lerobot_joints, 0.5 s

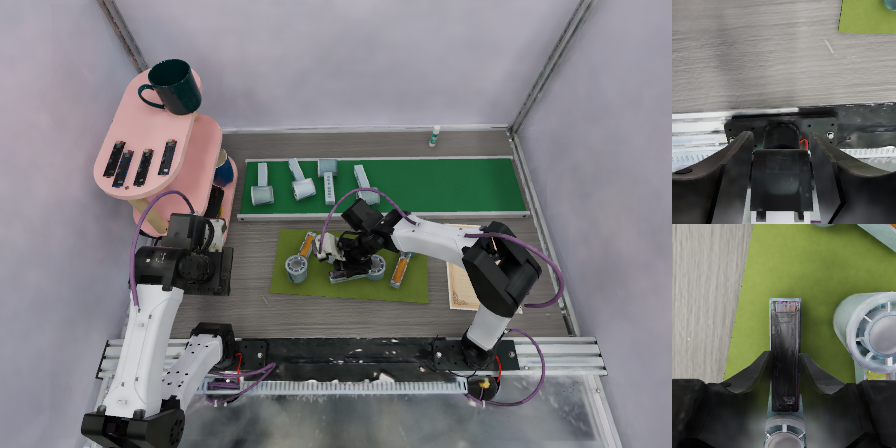R joints 47 100 63 -30 -28 -48, 207 4 62, -12 57 -81, 98 18 -1, 22. L joints -4 46 58 -81 -1 -2, 116 298 185, 34 -2 -94, -5 -100 0, 46. Camera -166 16 966, 49 2 -87, 0 -100 -2
{"right_j1.pos": 46.7, "right_j2.pos": 100.2, "right_j3.pos": 63.3, "right_j4.pos": -30.3, "right_j5.pos": -28.1, "right_j6.pos": -47.6, "right_grip.pos": 25, "left_j1.pos": -4.3, "left_j2.pos": 46.2, "left_j3.pos": 57.6, "left_j4.pos": -81.3, "left_j5.pos": -0.5, "left_j6.pos": -1.7, "left_grip.pos": 52}

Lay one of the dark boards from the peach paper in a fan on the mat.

{"right_j1.pos": 46.7, "right_j2.pos": 100.2, "right_j3.pos": 63.3, "right_j4.pos": -30.3, "right_j5.pos": -28.1, "right_j6.pos": -47.6, "right_grip.pos": 38, "left_j1.pos": -4.3, "left_j2.pos": 46.2, "left_j3.pos": 57.6, "left_j4.pos": -81.3, "left_j5.pos": -0.5, "left_j6.pos": -1.7, "left_grip.pos": 52}
